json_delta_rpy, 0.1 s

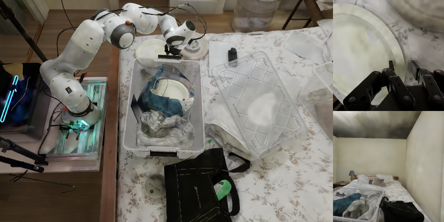R 494 447 35, -34 14 -93, 77 -53 -36, 37. Camera 442 -548 1196, 1 45 -89, 100 -4 0

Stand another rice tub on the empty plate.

{"arm": {"position": {"x": 0.5, "y": -0.2, "z": 1.5}, "grip": 0.41}}
